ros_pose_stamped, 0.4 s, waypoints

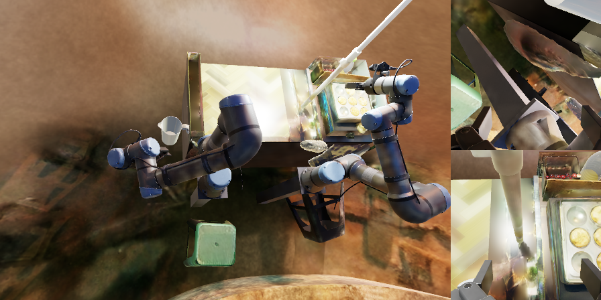R 381 -359 1322, 49 1 -87, -1 -100 -1, 87. L 92 549 1027, 14 -59 -79, 70 -51 50, 88. Camera -240 544 2297, 29 -22 -93, -7 -98 21
right_pose: {position: {x: 0.3814, y: -0.3591, z: 1.3215}, orientation: {x: -0.968, y: 0.007, z: -0.252, w: 0.005}}
right_gripper: {position: 0.0872}
left_pose: {position: {x: 0.0924, y: 0.5487, z: 1.0266}, orientation: {x: 0.866, y: 0.384, z: -0.060, w: 0.315}}
left_gripper: {position: 0.0876}

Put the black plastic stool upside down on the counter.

left_pose: {position: {x: 0.0122, y: 0.4997, z: 0.9873}, orientation: {x: 0.767, y: 0.441, z: -0.049, w: 0.464}}
